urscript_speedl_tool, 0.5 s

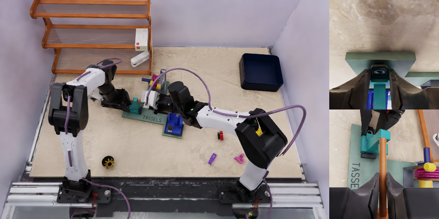R -45 840 493, -81 44 38, 17 -45 88, 10. L -160 940 528, 23 97 -5, 20 0 98, 29. Camera 966, 1 88 48, 100 -1 0

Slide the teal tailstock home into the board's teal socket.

speedl(in_tool([-0.001, 0.001, 0.000, -0.01, 0.01, 0.01]), a=5) # right
rq_move(161) # right
speedl(in_tool([0.000, -0.001, -0.001, 0.00, 0.00, 0.00]), a=5) # left
rq_move(173) # left
